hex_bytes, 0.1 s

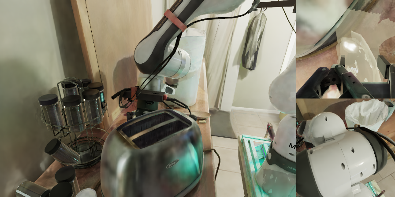R -26 410 516, -13 90 -42, -94 1 33, 57. Camera 426, -1 43 90, 100 2 0

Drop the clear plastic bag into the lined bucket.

8077F77DA800800800CA9
